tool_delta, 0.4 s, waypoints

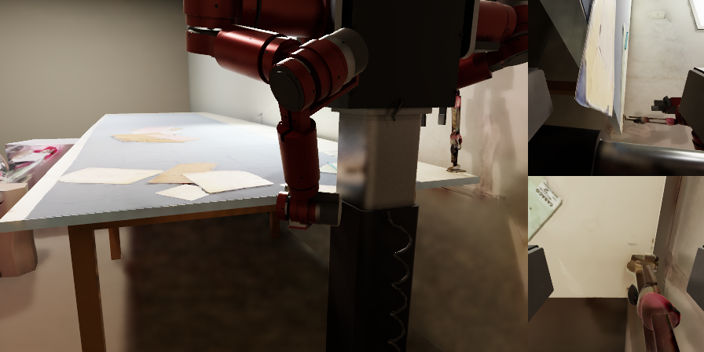R 592 104 1376, 4 100 -1, 93 -3 36, 78. L 123 250 991, 31 12 94, 4 -99 11, 78. Camera 273, 0 21 98, 100 0 0

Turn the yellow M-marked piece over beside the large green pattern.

R500500500500500500499 L500500510500500500501
